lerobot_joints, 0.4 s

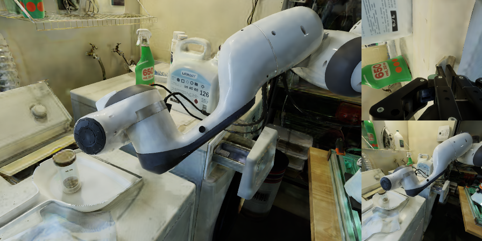R joints 33 60 1 -59 -63 87 42, 708 184 18, 25 -89 -38, 5 41 -91, 9. Camera 334 727 373, 36 -80 -47, -90 -44 5
{"j1.pos": 33.3, "j2.pos": 59.9, "j3.pos": 0.8, "j4.pos": -58.6, "j5.pos": -62.7, "j6.pos": 86.6, "j7.pos": 41.9, "grip.pos": 10}

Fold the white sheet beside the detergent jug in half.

{"j1.pos": 30.6, "j2.pos": 53.0, "j3.pos": 2.6, "j4.pos": -65.0, "j5.pos": -59.0, "j6.pos": 92.1, "j7.pos": 44.3, "grip.pos": 0}
